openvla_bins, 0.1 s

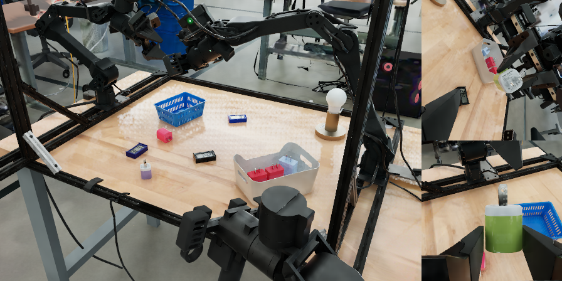R -84 -208 1162, -55 16 82, 75 -34 57, 29. L -145 -272 1207, 77 55 -32, -11 -38 -92, 80. Camera 647, 0 -86 -50

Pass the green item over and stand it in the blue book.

128 128 128 128 128 128 47 132 130 123 125 116 146 255
